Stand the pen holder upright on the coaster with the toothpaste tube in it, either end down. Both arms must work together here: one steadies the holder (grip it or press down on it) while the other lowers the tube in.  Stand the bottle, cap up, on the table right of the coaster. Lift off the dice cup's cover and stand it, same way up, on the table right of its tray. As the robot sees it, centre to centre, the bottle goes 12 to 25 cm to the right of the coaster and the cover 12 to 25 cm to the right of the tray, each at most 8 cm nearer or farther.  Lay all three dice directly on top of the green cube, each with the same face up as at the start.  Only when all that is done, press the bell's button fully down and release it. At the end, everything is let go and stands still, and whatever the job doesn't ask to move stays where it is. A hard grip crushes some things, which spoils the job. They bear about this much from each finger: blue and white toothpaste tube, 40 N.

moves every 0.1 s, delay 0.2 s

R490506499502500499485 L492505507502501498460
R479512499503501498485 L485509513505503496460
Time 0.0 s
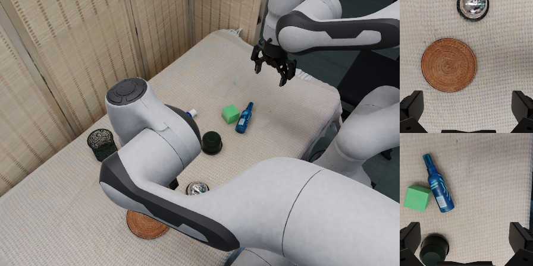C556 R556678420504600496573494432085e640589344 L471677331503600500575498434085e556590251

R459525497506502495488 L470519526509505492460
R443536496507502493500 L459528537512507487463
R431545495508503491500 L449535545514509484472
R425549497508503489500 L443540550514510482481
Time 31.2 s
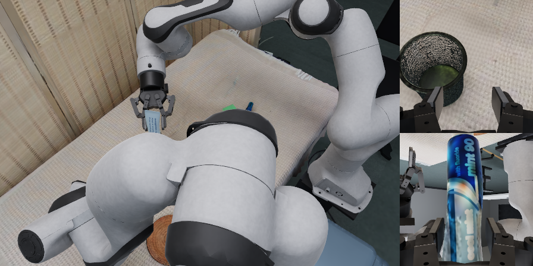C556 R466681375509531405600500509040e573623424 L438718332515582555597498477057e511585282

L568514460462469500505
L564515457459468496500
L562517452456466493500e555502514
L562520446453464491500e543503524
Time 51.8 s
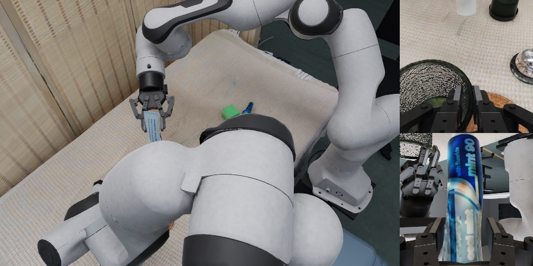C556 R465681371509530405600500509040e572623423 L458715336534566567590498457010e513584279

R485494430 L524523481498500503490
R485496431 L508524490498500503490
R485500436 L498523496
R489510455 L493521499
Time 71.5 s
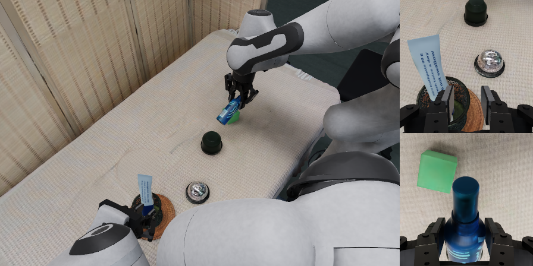C556 R531709420497599490563495423038e598586351 L464696318532567567591499458028e540583265

R454476463523536465490
R447482459519535466490
R442487456514533467490
R440491455511532467490
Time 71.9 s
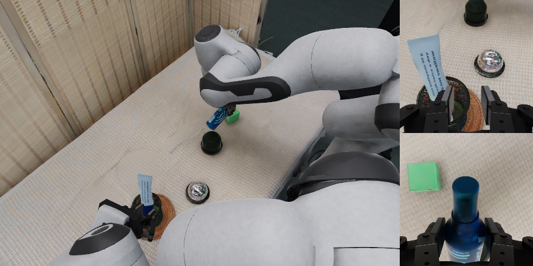C556 R519703407532595508533497406038e586595336 L464696318532567567591499458028e540583265

R441498455508529467490
R441507454506527467490
R443525452504523471490
R445540453502520473490
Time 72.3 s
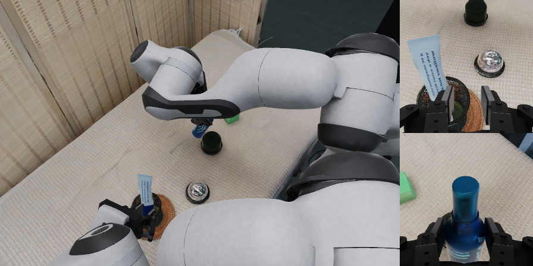C556 R502696392559580498501497400038e564609339 L464696318532567567591499458028e540583265

R450555457501515477490
R455563461500511480490
R463563468500507485490
R469558472500505488490
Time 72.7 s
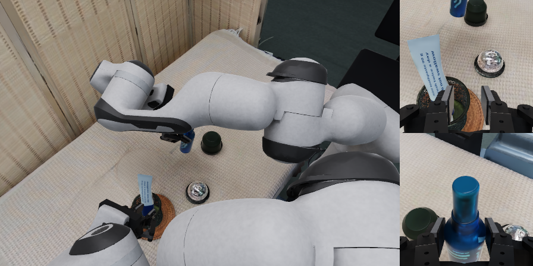C556 R488704379573566485481498402038e545630347 L464696318532567567591499458028e540583265

R478546480499503491490
R485535484499502494490
R492523491499501496490
R497515493499501497490
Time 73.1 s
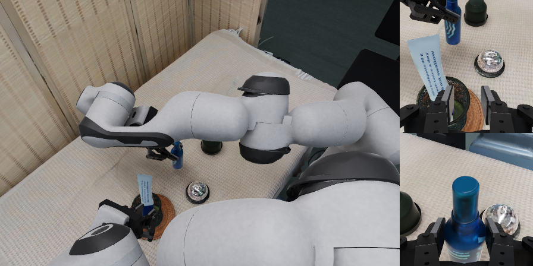C556 R481716373578560482477501403038e537646356 L464696318532567567591499458028e540583265

R500512493498501497490
R501513493498502498490
R502515494497502498490
R502517494497502497490
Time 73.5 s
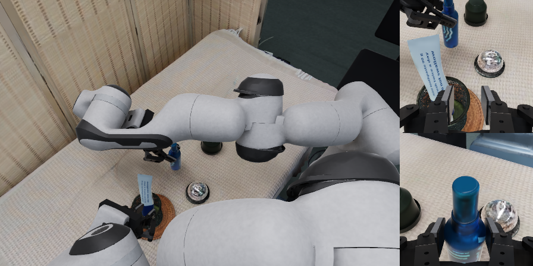C556 R479716373579560483478502402038e535650359 L464696318532567567591499458028e540583265

R503517494497502497490
R502516495498502498490
R502512497
R500506498
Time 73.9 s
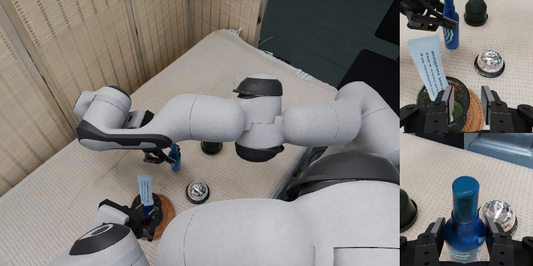C556 R480718372579558481477500403038e535652360 L464696318532567567591499458028e540583265

R499500498
R498497499
R498496500
R499497500
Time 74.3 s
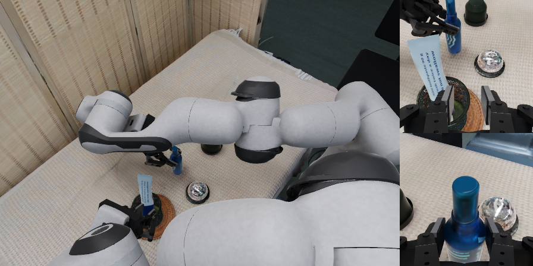C556 R480721371580557481476500403038e535653360 L464696318532567567591499458028e540583265

R500497500
R501498500
R501498500
R501498499
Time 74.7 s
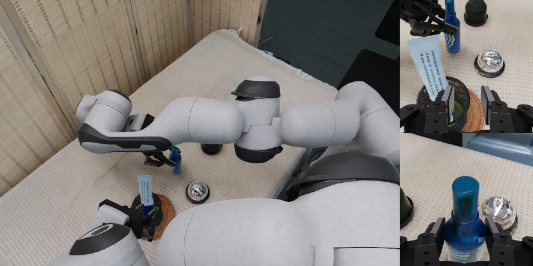C556 R480720371579558481477500403038e535653360 L464696318532567567591499458028e540583265

R501498499
hold
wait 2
R502501500
hold
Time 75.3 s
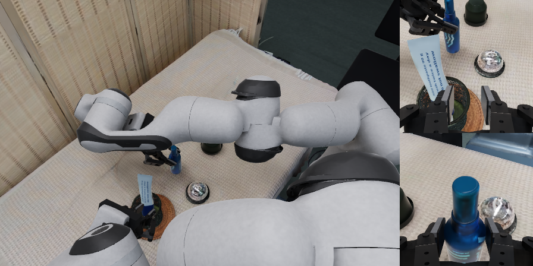C556 R479719371579558481476500403038e535653360 L464696318532567567591499458028e540583265

hold
hold
hold
hold
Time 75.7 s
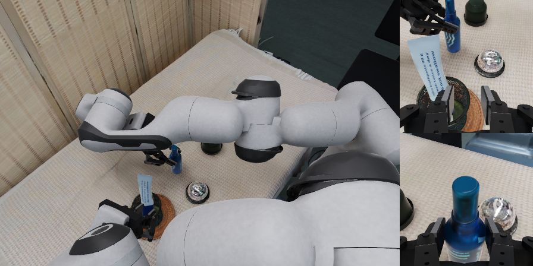C556 R480720371579557480476500403038e535653360 L464696318532567567591499458028e540583265

hold
hold
R499501502
R499501502
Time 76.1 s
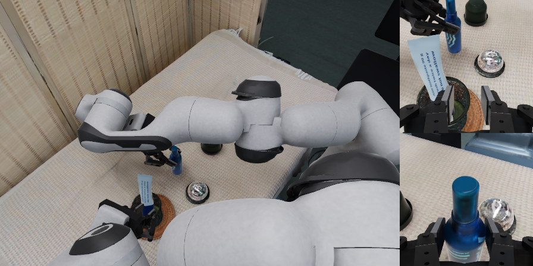C556 R480719371580557480476500403038e535653360 L464696318532567567591499458028e540583265

R499510501
R498519501
R498523501
R498526500
R499525500
R499522500
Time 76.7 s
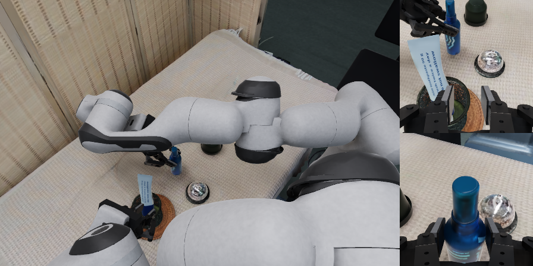C556 R480723371579558480475500403038e535653360 L464696318532567567591499458028e540583265

R499515501
R499508501
R499505500
R499504500
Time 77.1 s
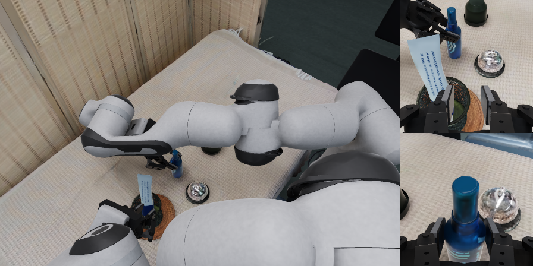C556 R480726371579558480475500403038e535655360 L464696318532567567591499458028e540583265

R499504500
R499504500
R499504500
R499504500
R499504500
R499504500
R499504500
R499504501
R499504501
R499504501
R499504501
R499504501500499500534
R499504501500499500534
R499504501500499500534
R499502502500499500527
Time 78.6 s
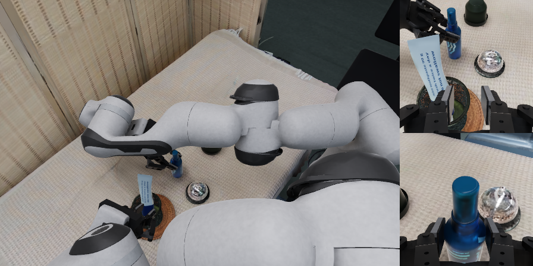C556 R480727371579558480475500403045e535656360 L464696318532567567591499458028e540583265

R499499503500499500518
R498496503500500500510
R499494502
R500495502
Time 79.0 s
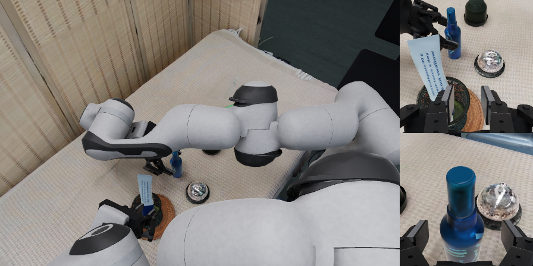C556 R480729371579558481476500403072e534657360 L464696318532567567591499458028e540583265

R502496500
R502497498
R503497498
R502497498
